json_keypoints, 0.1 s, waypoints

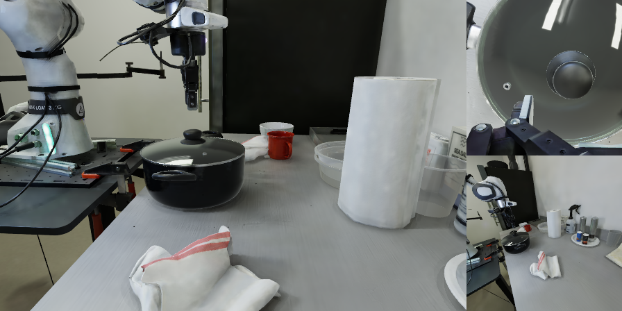R 361 -59 207, 0 0 -100, -26 97 0, 88. Camera 504 -753 308, -6 95 -29, 100 7 0
{"arm": {"points": [360.8, -58.6, 327.4, 375.2, -110.8, 207.4, 347.6, -6.2, 207.4]}}

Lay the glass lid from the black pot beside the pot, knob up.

{"arm": {"points": [362.9, -59.9, 286.5, 377.0, -111.2, 166.1, 348.7, -6.8, 166.9]}}
